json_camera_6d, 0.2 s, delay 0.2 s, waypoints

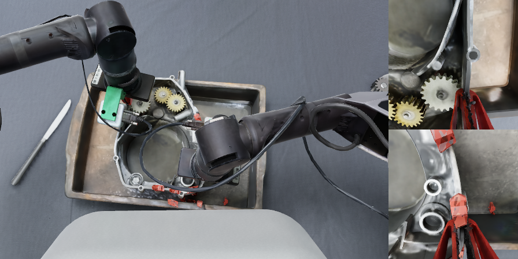R 19 89 788, -9 28 96, 99 16 4, 6. L -133 -61 824, -4 38 92, -97 -24 5, 4. Camera 885, 4 -33 -94
{"right": {"position": [0.019, 0.089, 0.788], "rotation": [0.137, -0.948, 0.286, 0.987, 0.156, 0.044], "gripper": 0.006}, "left": {"position": [-0.133, -0.061, 0.824], "rotation": [-0.241, 0.893, -0.380, -0.969, -0.240, 0.052], "gripper": 0.004}}

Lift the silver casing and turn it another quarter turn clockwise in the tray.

{"right": {"position": [0.021, 0.098, 0.805], "rotation": [0.137, -0.945, 0.297, 0.987, 0.156, 0.041], "gripper": 0.000}, "left": {"position": [-0.131, -0.054, 0.843], "rotation": [-0.236, 0.895, -0.378, -0.971, -0.231, 0.061], "gripper": 0.000}}
